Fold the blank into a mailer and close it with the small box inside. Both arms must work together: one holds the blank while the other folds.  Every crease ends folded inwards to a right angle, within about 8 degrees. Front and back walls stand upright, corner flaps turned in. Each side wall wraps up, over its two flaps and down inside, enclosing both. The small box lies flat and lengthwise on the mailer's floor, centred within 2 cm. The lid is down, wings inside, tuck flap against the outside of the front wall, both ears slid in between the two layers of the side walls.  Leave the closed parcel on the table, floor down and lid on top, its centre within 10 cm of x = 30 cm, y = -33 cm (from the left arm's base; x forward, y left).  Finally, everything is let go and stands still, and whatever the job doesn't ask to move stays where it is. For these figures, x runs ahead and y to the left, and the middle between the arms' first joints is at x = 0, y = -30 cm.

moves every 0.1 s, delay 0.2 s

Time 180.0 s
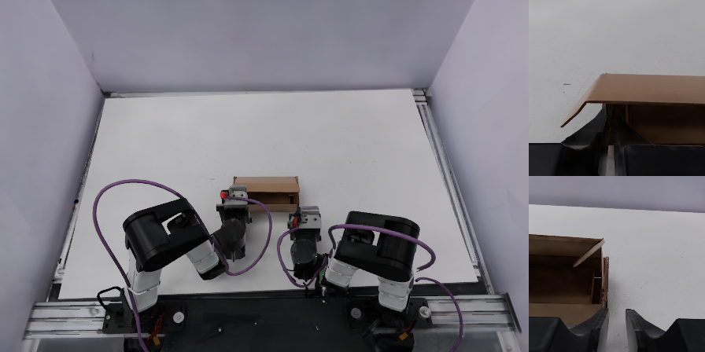C559 R522723359504505600600494496017 L476724372499505600600500501001

R489486496500497504510 L505499499
R486475496499496503510 L505499499
R484476496499495504507 L505499499
R480473496499495504510 L505499499
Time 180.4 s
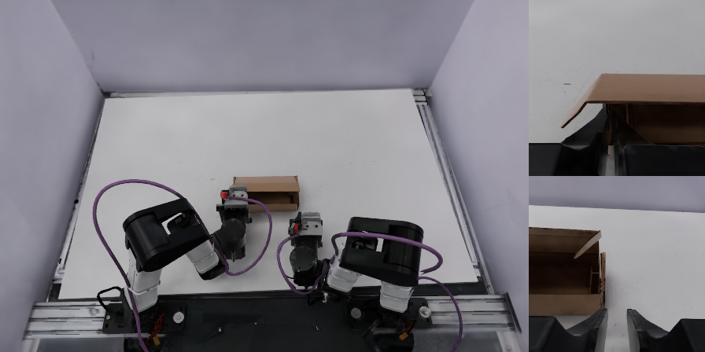C559 R523721356507504600600494494022 L476724372499505600600501501001

R479479497499495501510 L504499499
R479480497498494500508 L504499499
R480482497499494502500 L504499500
R481483498499494502510 L503499500
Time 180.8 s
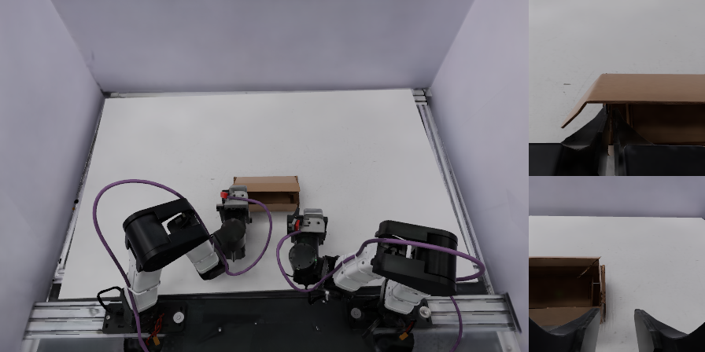C559 R522714355508504600600496492035 L476724372500505600600501500001

R481485498499494502510 L502499500
R480485498499494503507
R480482498499494504500
R480482498499494505500
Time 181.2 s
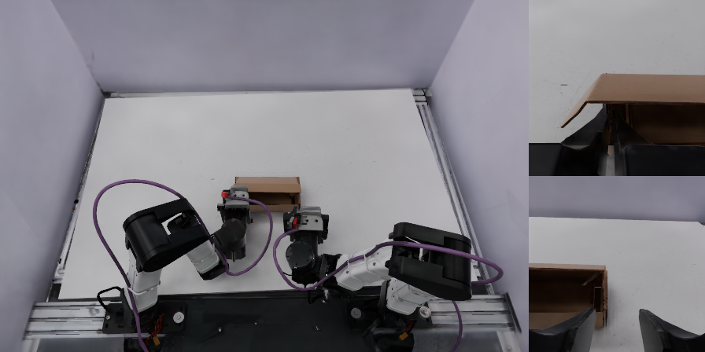C559 R522711355509504600599494492045 L477724372501505600600501499001

R480483498499494505500
R481483498499494504500
R481486498499494504500
R482489499499494504500
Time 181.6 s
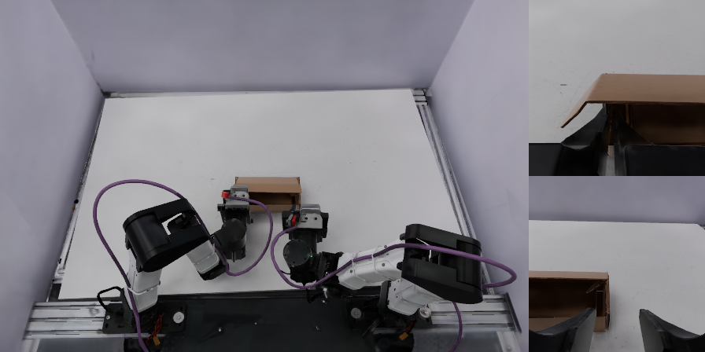C559 R521707354509504600599495491045 L477724372501505600600501499001

R483491499500493505500
R483491499500493505500
R483491499500493505500
R483492499500493505500
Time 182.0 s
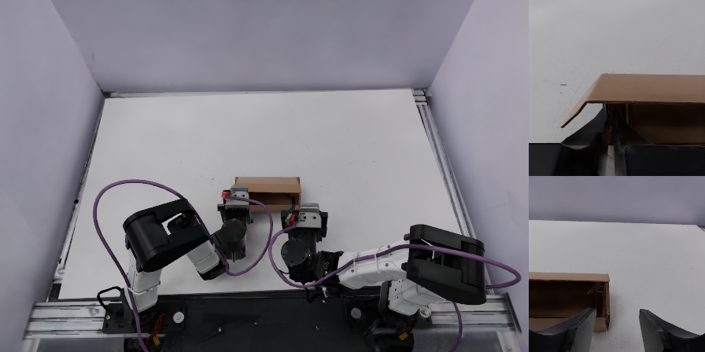C559 R521706354509504599599494491045 L477724372501505600600501499001

R484492499499494504500
R486493500500495504500
R491495500500496503500
R496500500
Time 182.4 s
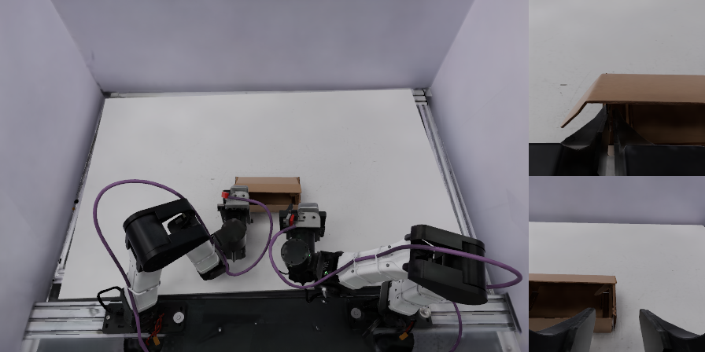C559 R518705354506504600600497494045 L477724372501505600600501499001

R499502500
hold
R502501500
R502502500
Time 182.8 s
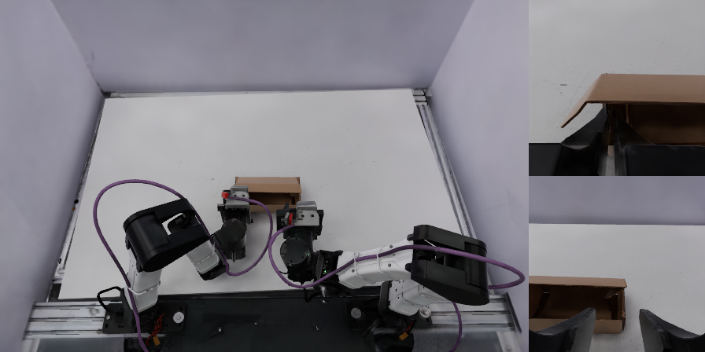C559 R516704354502505600600499498045 L477724372501505600600501499001

R502502500
R503503500
R503503500
R503503499
